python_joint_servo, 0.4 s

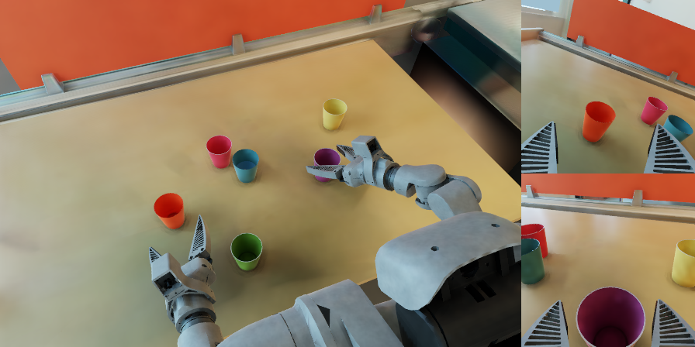R joints -95 -19 8 -142 15 -58 14, 511 -191 78, 80 29 -52, 34 -94 0, 114. L joints 140 -18 -9 -166 -16 31 -11, 357 263 169, 93 1 -37, 13 -94 31, 119. Camera -57 209 903, 56 -20 -80, -34 -94 0
right.servo_j([-1.658, -0.331, 0.145, -2.487, 0.263, -1.012, 0.245])
right.gripper.move(0.114)
left.servo_j([2.449, -0.310, -0.160, -2.903, -0.288, 0.536, -0.197])
left.gripper.move(0.119)

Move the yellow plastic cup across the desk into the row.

right.servo_j([-1.635, -0.332, 0.165, -2.523, 0.279, -1.072, 0.249])
right.gripper.move(0.120)
